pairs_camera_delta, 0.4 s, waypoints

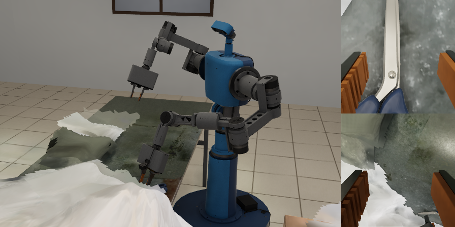R -177 -83 1969, -34 94 4, 92 33 20, 36. L -111 293 1669, -32 95 4, -68 -26 69, 40. Camera 904, 0 -94 -34

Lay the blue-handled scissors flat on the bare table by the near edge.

R: position x=+0 y=+0 z=+0 grip=-1 | L: position x=+6 y=+12 z=+16 rotation rx=+0.1 ry=+0.4 rz=-1.2 grip=-1
